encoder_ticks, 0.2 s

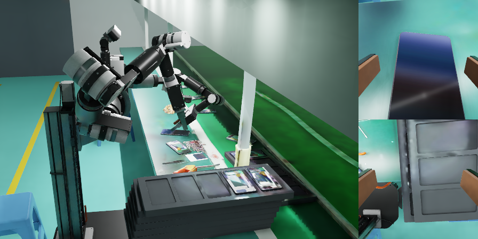R joints 73 37 -29 -113 127 94 53, 280 -478 392, 28 3 -96, 0 -100 -3, 74. L joints 5 72 17 -67 65 -116 -36, 356 370 51, -70 31 -64, 30 94 12, 74. Camera 84 -1769 878, 13 93 -34, 99 -14 0
2882,2468,1717,765,3492,3123,2656,74,2104,2867,2245,1289,2791,723,1637,74

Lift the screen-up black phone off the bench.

2882,2468,1717,765,3492,3123,2656,74,2109,2869,2248,1297,2796,726,1646,74
